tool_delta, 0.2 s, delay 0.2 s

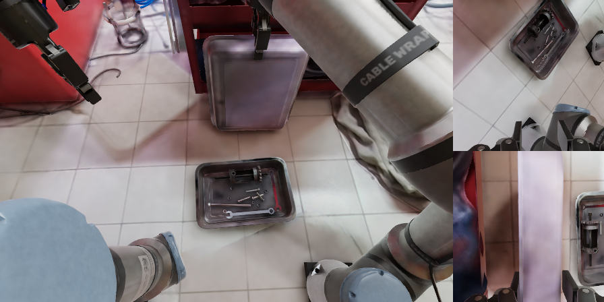R 78 410 491, 1 99 -11, 3 -11 -99, 46. L -272 351 293, 37 86 -34, 64 -50 -58, 40. Camera 768, -1 90 44, 100 1 0

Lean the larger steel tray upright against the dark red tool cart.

R500498505500500500460 L500500500500500500499
